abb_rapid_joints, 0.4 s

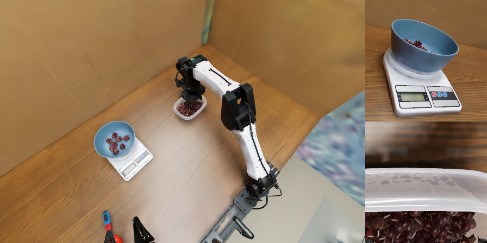R joints -11 141 129 -79 3 -13, 469 -356 60, -1 -7 -100, 5 -100 7, 51. L joints -7 1 1 -4 14 -19, 232 177 181, 93 -36 -9, -31 -88 35, 89. Camera 152 25 766, 33 -33 -88, -68 -73 1
T_ROB_R: MoveAbsJ [-11.2,141.4,128.7,-78.6,3.4,-13.3], vmax, fine, tool0;
T_ROB_R: g_MoveTo 50.6;
T_ROB_L: MoveAbsJ [-7.0,1.4,1.1,-4.5,14.2,-19.4], vmax, fine, tool0;
T_ROB_L: g_MoveTo 89.2;

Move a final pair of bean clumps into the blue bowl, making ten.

T_ROB_R: MoveAbsJ [-10.5,141.3,128.0,-78.3,4.3,-12.5], vmax, fine, tool0;
T_ROB_R: g_MoveTo 50.1;
